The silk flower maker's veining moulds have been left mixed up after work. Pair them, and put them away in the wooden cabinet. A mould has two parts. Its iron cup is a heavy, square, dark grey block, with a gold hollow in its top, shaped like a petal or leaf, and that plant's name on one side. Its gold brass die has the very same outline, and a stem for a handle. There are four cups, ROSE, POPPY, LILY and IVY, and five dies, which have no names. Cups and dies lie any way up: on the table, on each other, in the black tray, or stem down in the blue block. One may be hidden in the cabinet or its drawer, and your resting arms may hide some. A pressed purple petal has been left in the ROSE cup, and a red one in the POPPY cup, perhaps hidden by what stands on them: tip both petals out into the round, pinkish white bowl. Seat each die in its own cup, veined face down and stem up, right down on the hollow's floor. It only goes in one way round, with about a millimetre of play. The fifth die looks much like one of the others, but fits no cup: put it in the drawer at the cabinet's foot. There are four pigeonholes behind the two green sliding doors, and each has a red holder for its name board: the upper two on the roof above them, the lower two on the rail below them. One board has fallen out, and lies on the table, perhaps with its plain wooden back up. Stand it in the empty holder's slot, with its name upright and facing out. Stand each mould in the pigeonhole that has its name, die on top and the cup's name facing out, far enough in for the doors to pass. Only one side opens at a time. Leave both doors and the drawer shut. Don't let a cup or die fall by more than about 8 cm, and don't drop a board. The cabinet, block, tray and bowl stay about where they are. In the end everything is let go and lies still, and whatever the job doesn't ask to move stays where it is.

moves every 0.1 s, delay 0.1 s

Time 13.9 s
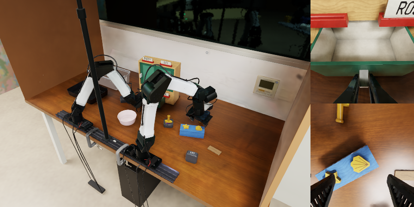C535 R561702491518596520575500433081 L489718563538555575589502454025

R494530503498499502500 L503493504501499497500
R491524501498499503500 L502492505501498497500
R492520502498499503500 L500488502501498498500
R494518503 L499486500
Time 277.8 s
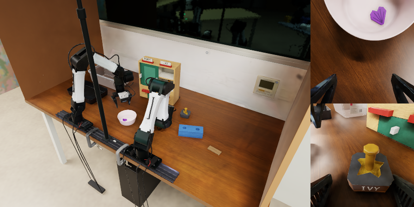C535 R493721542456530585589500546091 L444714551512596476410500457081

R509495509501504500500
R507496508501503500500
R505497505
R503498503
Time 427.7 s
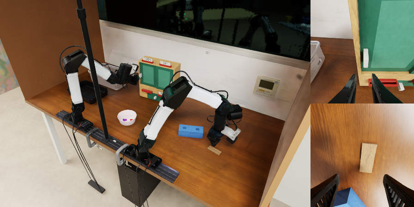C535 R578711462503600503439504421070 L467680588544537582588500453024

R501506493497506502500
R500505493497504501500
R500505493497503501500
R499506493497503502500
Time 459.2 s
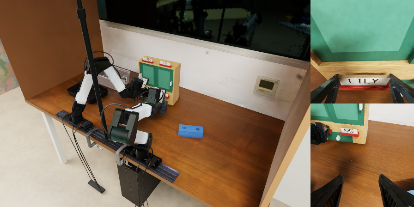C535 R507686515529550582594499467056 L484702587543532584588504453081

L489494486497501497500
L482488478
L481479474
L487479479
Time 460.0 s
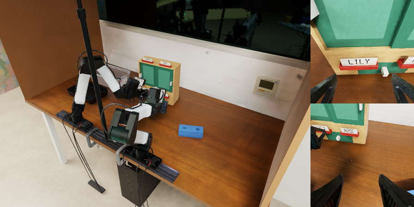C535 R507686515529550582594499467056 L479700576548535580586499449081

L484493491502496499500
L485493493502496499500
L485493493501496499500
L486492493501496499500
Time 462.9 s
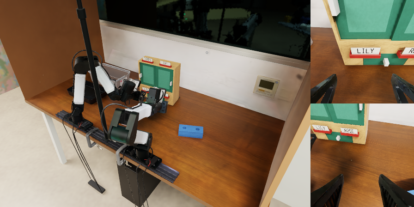C535 R507686515529550582594499467056 L472698570545534583588500452081

done
